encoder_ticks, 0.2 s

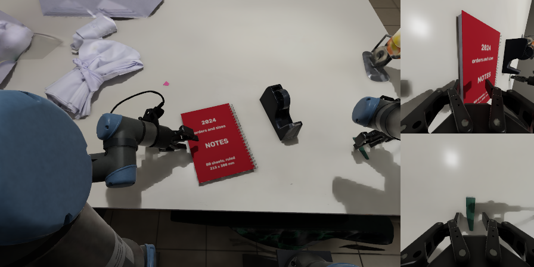R joints -109 -110 -117 -45 90 -29, 431 -601 20, -3 0 -100, 16 -99 -1, 55. L joints -81 -106 -144 -13 45 -11, 419 49 41, 20 -68 -71, 20 -68 71, 60. Camera 87 4 744, 47 1 -88, 2 -100 0
808,799,717,1538,3067,1718,55,1129,843,412,1899,2565,1920,60

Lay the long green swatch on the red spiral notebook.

807,795,715,1542,3066,1718,54,1129,843,412,1899,2565,1920,61
